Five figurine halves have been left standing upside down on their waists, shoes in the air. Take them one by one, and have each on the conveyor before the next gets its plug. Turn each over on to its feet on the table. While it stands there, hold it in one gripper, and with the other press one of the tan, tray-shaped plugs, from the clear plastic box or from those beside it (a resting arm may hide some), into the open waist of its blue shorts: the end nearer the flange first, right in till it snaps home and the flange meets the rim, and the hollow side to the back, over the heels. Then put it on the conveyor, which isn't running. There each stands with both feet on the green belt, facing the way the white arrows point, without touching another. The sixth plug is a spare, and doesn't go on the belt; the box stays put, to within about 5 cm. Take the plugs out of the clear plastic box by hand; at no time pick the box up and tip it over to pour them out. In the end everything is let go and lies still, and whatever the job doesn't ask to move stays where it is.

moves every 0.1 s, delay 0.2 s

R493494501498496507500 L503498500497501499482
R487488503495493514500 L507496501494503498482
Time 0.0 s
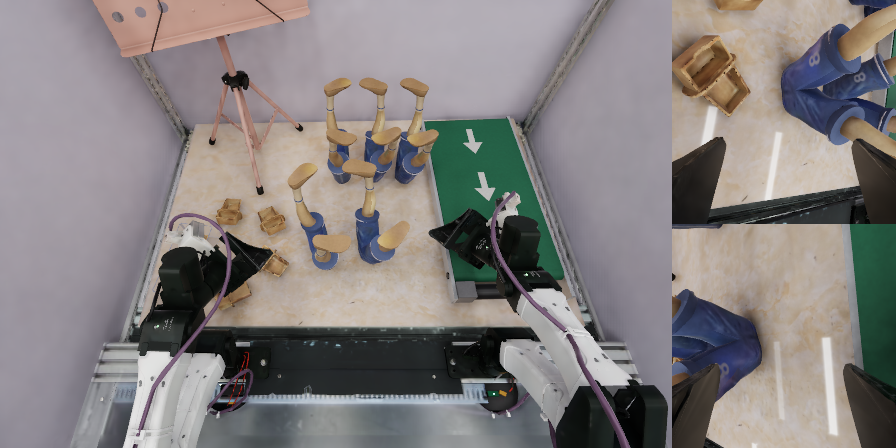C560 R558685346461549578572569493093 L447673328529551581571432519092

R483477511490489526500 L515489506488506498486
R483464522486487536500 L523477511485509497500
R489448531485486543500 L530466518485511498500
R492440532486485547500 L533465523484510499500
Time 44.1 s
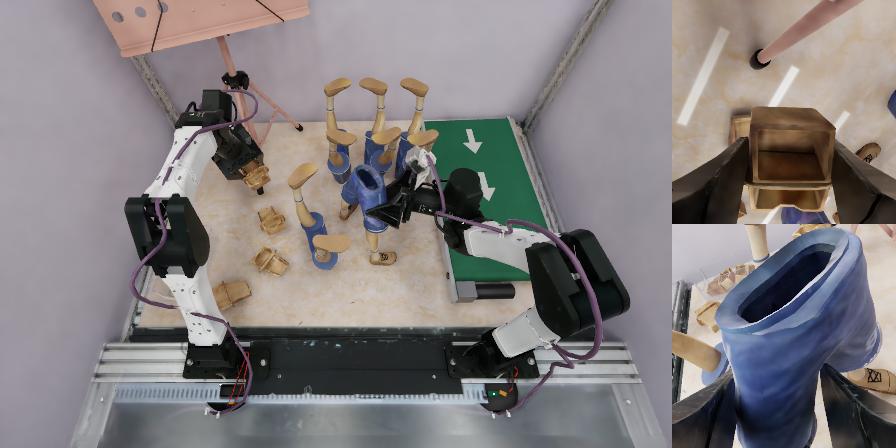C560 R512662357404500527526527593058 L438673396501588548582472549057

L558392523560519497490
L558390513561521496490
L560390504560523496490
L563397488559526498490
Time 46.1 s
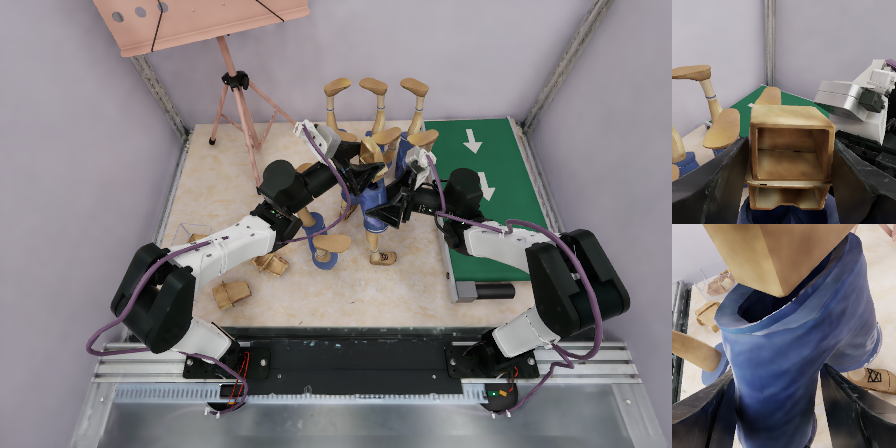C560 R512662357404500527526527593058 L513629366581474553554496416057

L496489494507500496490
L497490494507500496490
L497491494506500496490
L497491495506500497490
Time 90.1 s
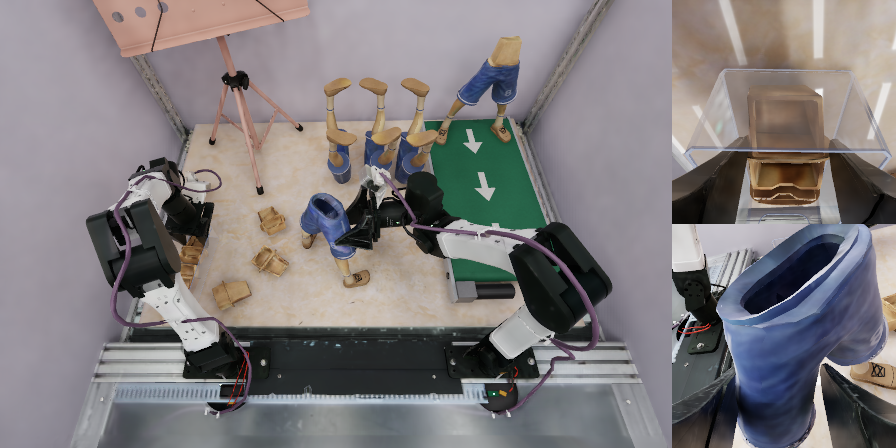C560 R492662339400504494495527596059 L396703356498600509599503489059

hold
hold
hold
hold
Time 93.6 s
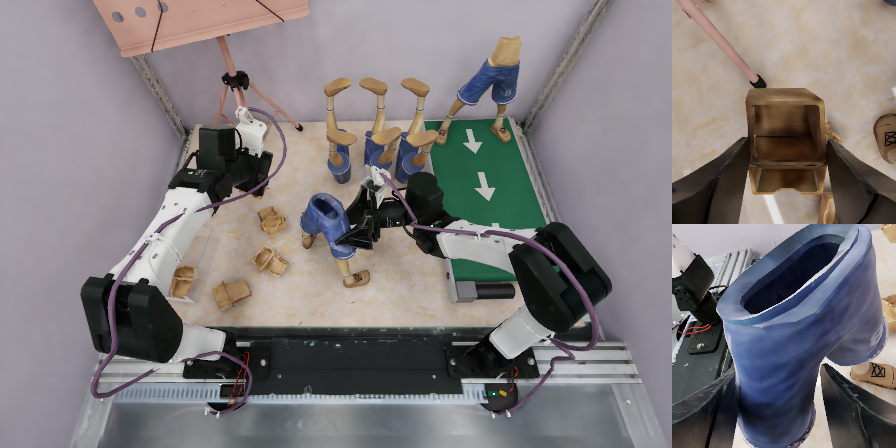C560 R492662339400503494495527596059 L448659380520559578592515464055

L546407508550503479490
L538404496550502478490
L532405474546504474490
L530406457543508471490
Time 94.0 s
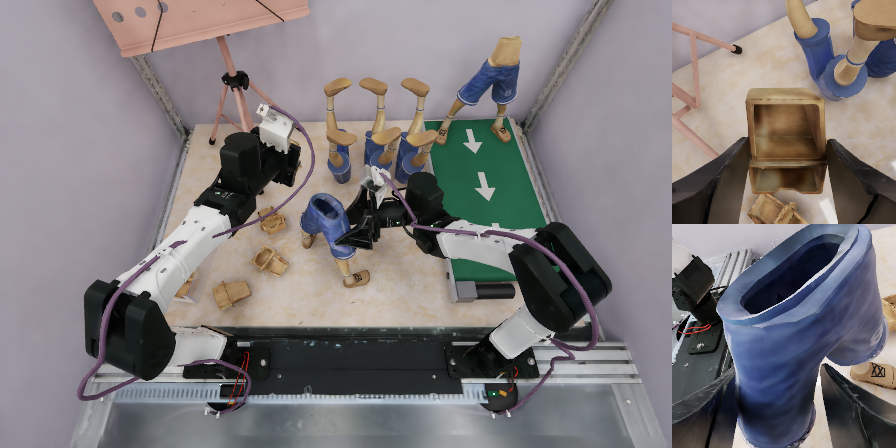C560 R492662339400503494495527596059 L467646383536525590590517460055

L528416438536514469490
L526425426530518468490
L521437423523521470490
L519446422519523472490
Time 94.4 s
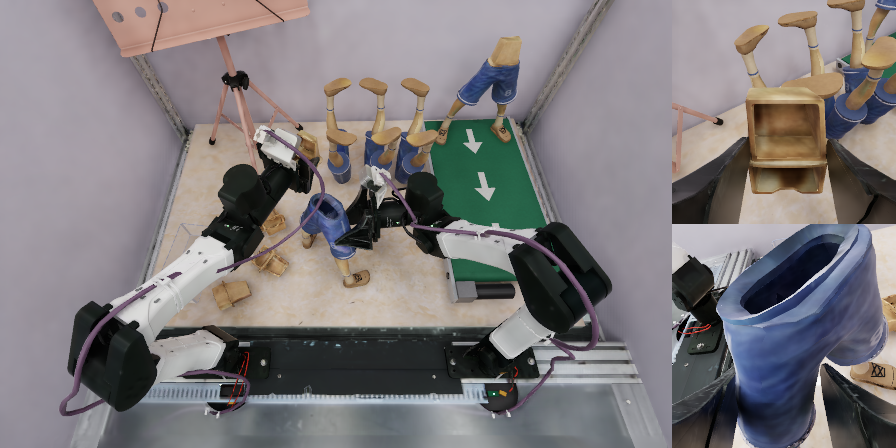C560 R492662339400503494495527596059 L479632370548490587587513453055

L511458436516520475490
L506470447513517479490
L501489468509510485490
L500503481505506489490
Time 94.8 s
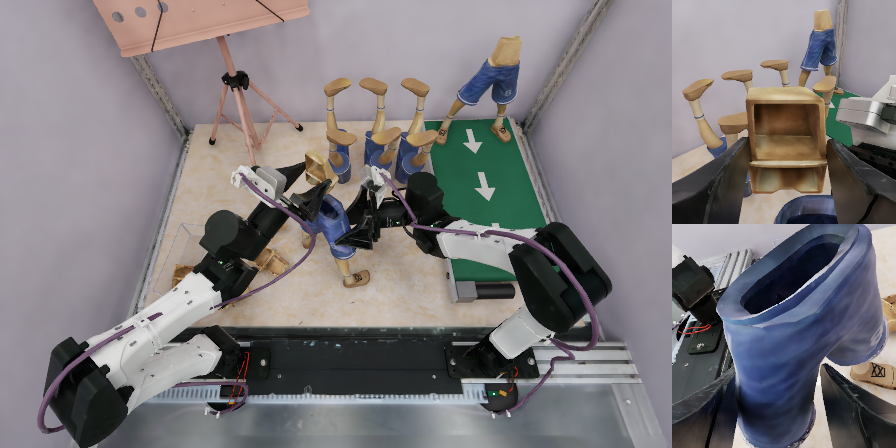C560 R492662339400503494495527596059 L485623349561467572577504437055

L499507490503503492490
L499507495502502494490
L499497496503501494490
L498490497504501493490
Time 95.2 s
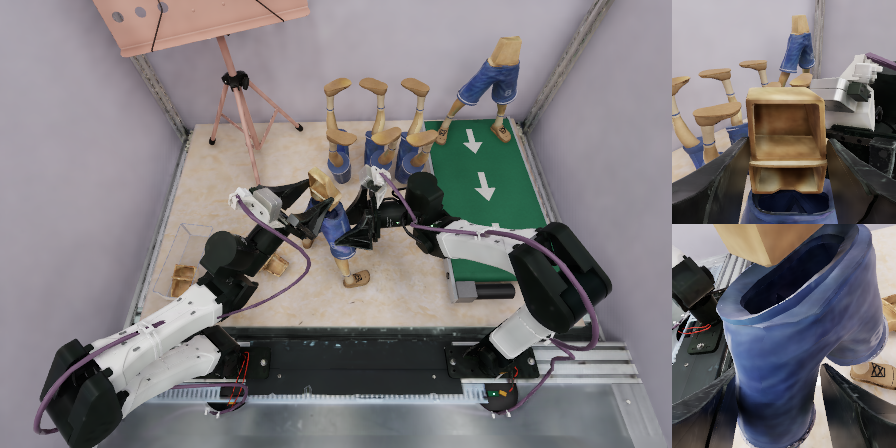C560 R492662339400503494495527596059 L486629344564465568573501432055

L497485496504500493490
L497484496504500493490
L497485496504500493490
L497485497504500493490
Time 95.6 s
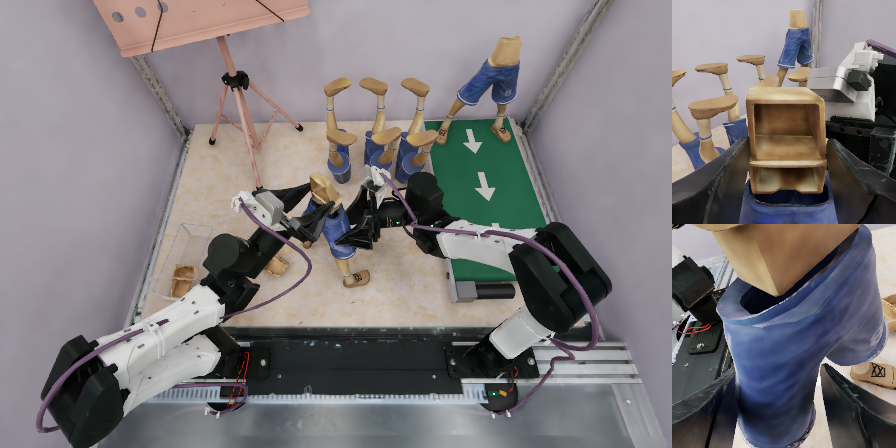C560 R492662339400503494495527596059 L487631344564465568573501432055

L497486497504500494490
L498490498503500496490
L499494499501500497490
hold
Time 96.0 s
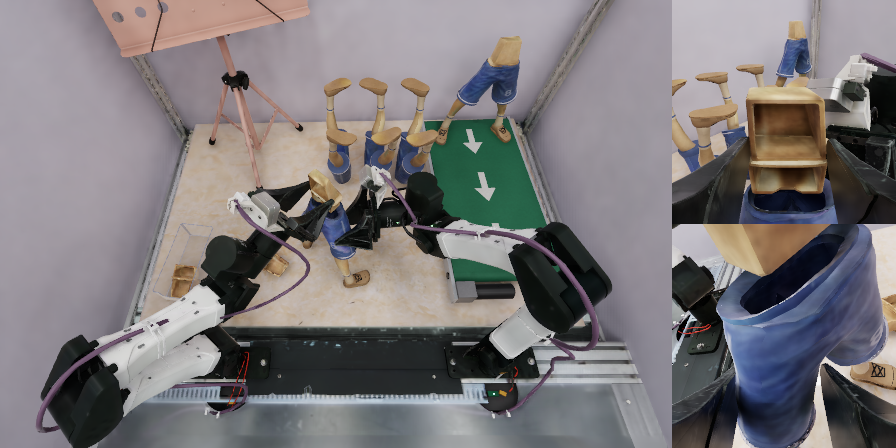C560 R492662339400503494495527596059 L486629343563461567572500431055

hold
L500502502
L500503502
L499503502
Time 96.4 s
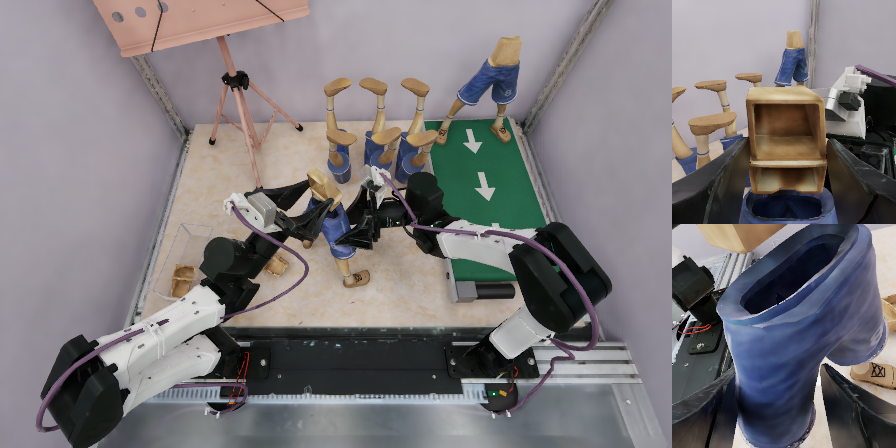C560 R492662339400503494495527596059 L486627343563458566572499431055

L499502501
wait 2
L500504501499500502490
L501506501498500503490
L501507500498500503490
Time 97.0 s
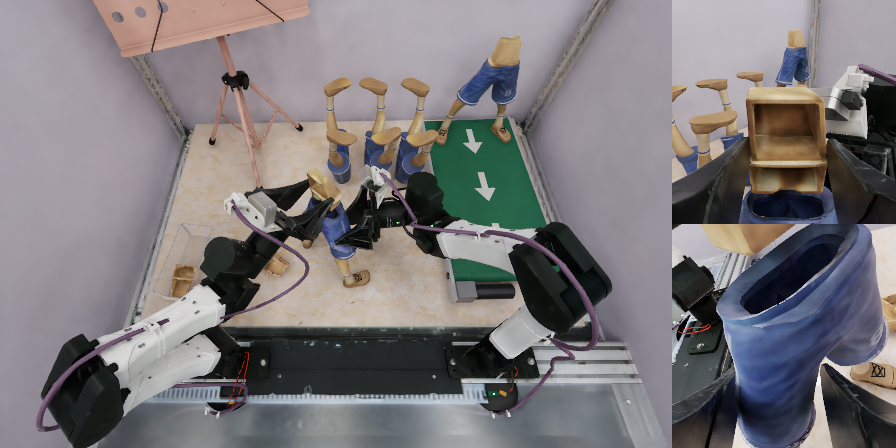C560 R492662339400503494495527596059 L486627343562458566572499431055

L501507499498501502490
L500505498
L500505498501501500490
L500506498
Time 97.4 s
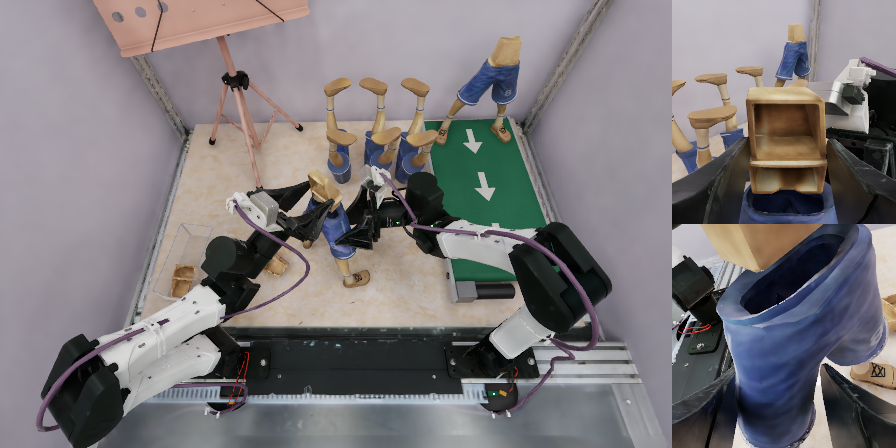C560 R492662339400503494495527596059 L486629343563461567572498431055

L500507498
L500506498
L500504498503501498490
L500504498504500498490
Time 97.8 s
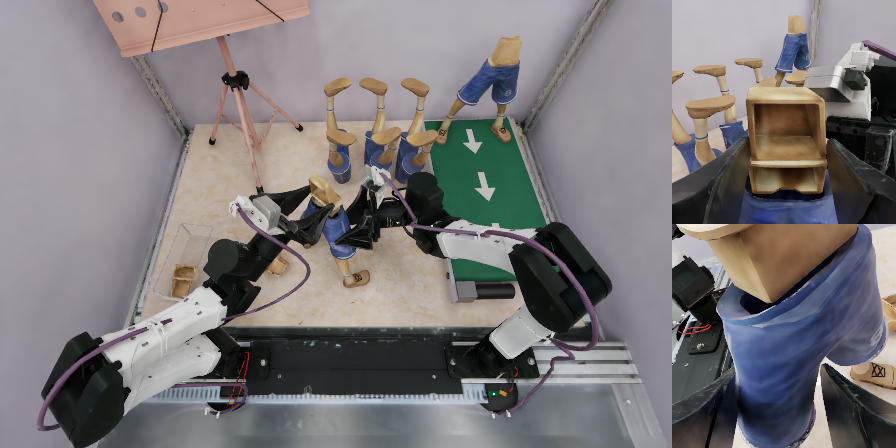C560 R492662339400503494495527596059 L486633343563462567572498431055

L500504498504500497490
L501509498502500499490
L501513499501500500490
L501519501498500502490
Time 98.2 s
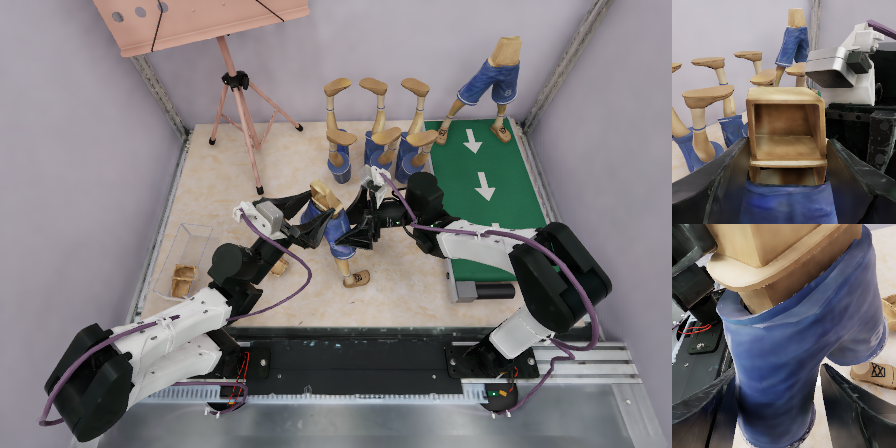C560 R492662339400503494495527596059 L486637343563462567572498431055

L502527503496500505490
L502529503494500506490
L503537503491500508490
L504544503489500510490
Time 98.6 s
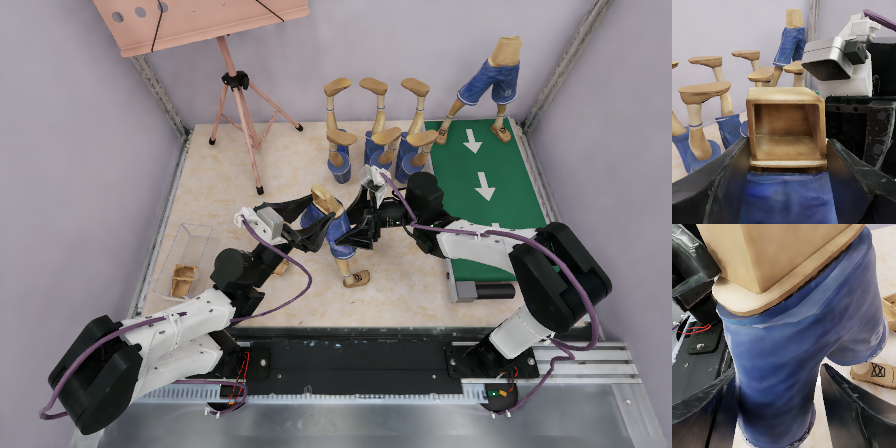C560 R492662339400503494495527596059 L487639343563461567572498431055

L504551504487500512490
L504557504485500514490
L504560504484500515490
L504562504484500515490
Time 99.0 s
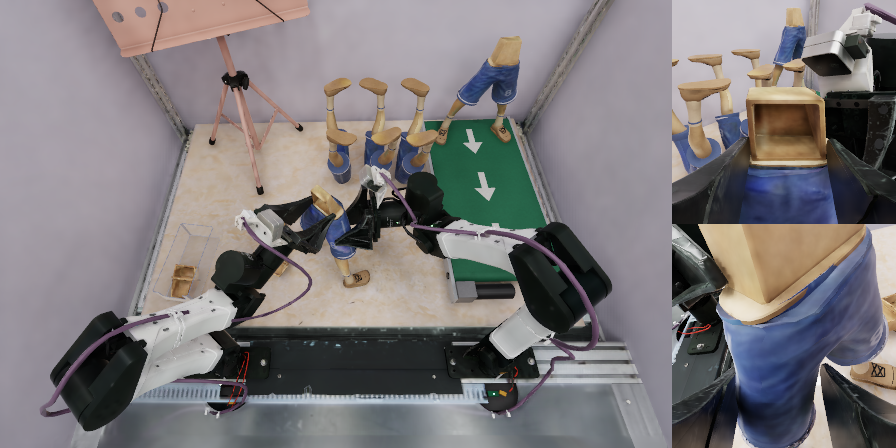C560 R492662339400503494495527596059 L486640343563460567572498431055

L504564505483500516490
L504562505483500515490
L504562505483500516490
L504562505483500516490
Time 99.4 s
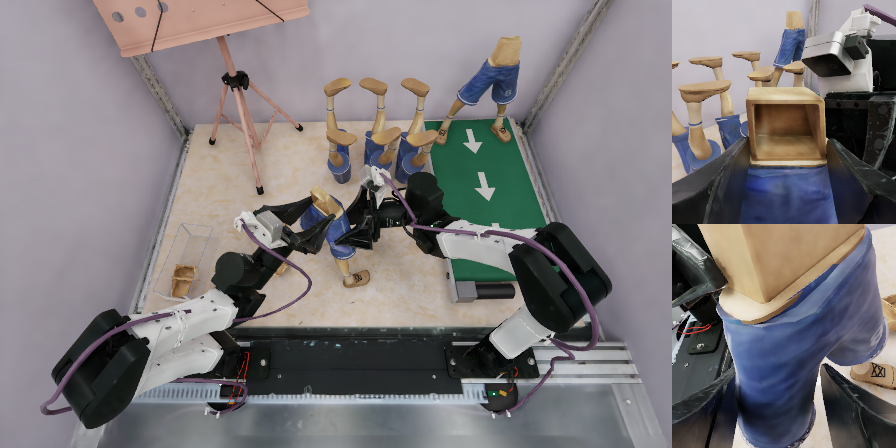C560 R492662339400503494495527596059 L486641342563459566572498431055

L505562505482500516490
L504558504484500515490
L504553504485500514490
L503545504487500512490
L503536504489500510490
L503527504492500508490
L502518503494500506490
L502512503495500505490
L502505503497500504490
L502503503497500503490
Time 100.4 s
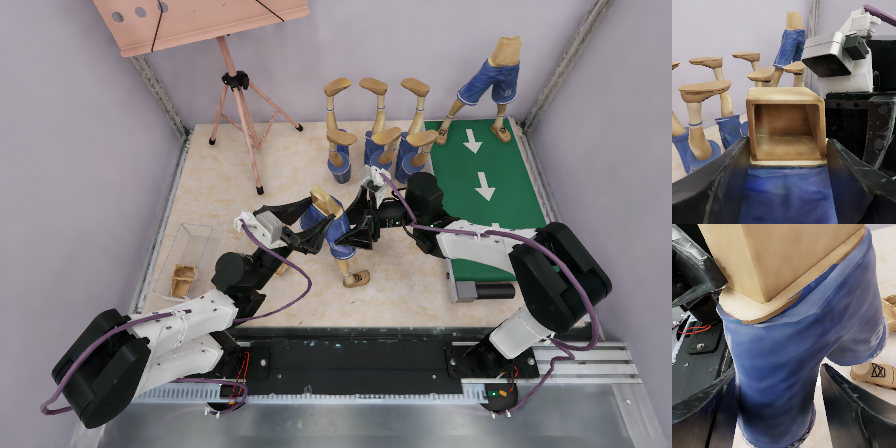C560 R491662339400503494495527596059 L486640342563459566572498431055

L503501504498500503490
L503501503498500503490
L503501503498500503490
L503501503498500503490
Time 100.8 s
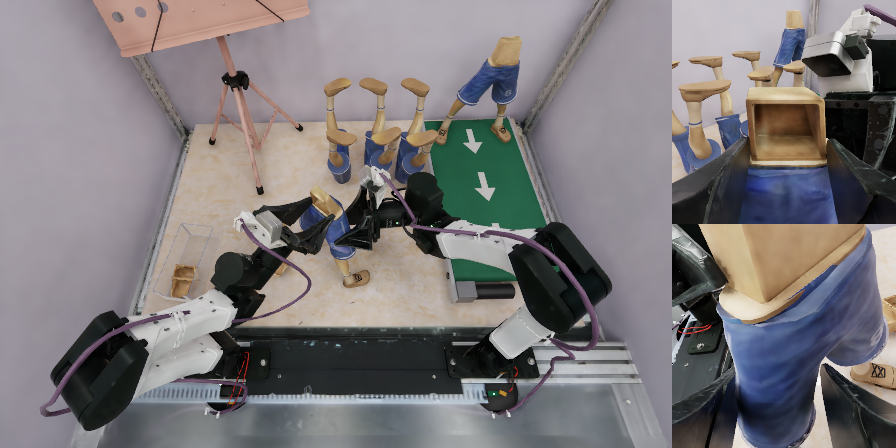C560 R491662339400503494495526596059 L486640342563459566572498431055

L502501504
L502501504
L502501504
L503501503
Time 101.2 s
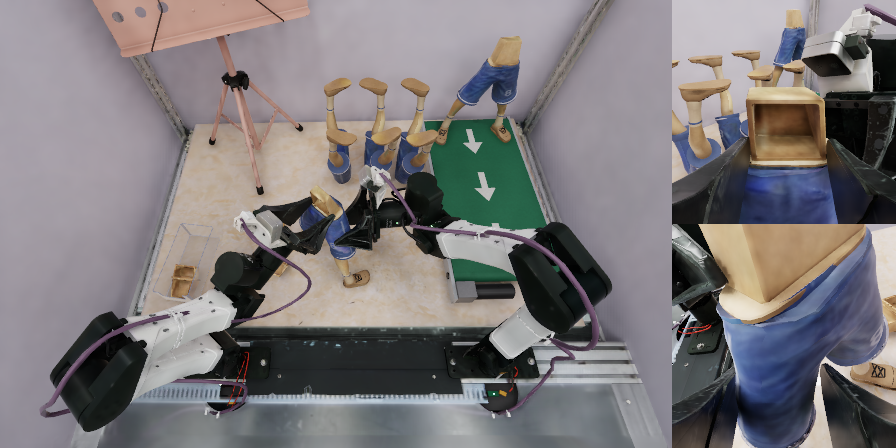C560 R491662339400503494495527596059 L486640342563460566572498431055

L503502502
L502501501
hold
hold
